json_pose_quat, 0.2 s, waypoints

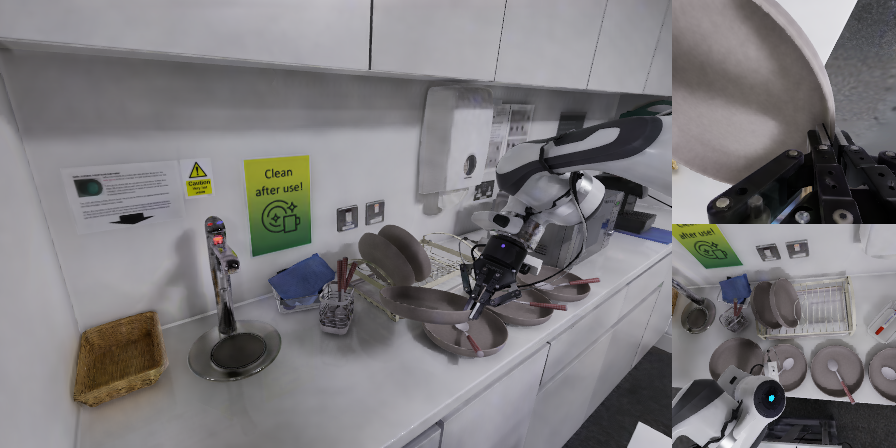R 419 70 172, 4 61 -79, -98 -11 -14, 6. Camera 142 627 555, 75 -58 -33, -61 -79 0
{"arm": {"position": [0.419, 0.070, 0.172], "rotation": [0.261, -0.721, 0.612, 0.195], "gripper": 0.006}}

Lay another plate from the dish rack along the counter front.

{"arm": {"position": [0.419, 0.118, 0.101], "rotation": [0.224, -0.791, 0.563, 0.085], "gripper": 0.000}}
